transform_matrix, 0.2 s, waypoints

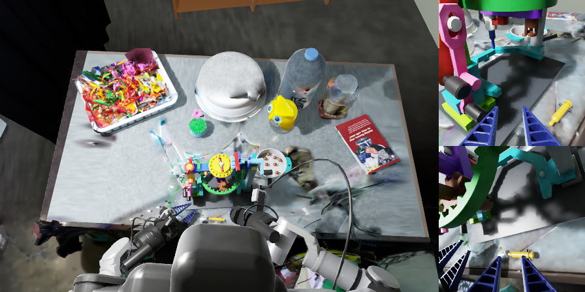R 323 -72 133, 51 42 -75, -6 -85 -53, 24. L 335 80 77, 69 -69 -21, -71 -71 0, 29. Camera 39 -12 1326, 40 0 -91, 5 -100 2
right matrix: 0.856 -0.060 0.514 0.323 -0.314 -0.849 0.425 -0.072 0.411 -0.525 -0.745 0.133; gripper: 0.024
left matrix: 0.150 -0.708 0.690 0.335 -0.145 -0.706 -0.693 0.080 0.978 0.004 -0.208 0.077; gripper: 0.029

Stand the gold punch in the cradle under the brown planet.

right matrix: 0.865 -0.196 0.462 0.320 -0.409 -0.809 0.423 -0.068 0.291 -0.555 -0.780 0.119; gripper: 0.023
left matrix: 0.150 -0.708 0.690 0.335 -0.145 -0.706 -0.693 0.081 0.978 0.004 -0.208 0.077; gripper: 0.030
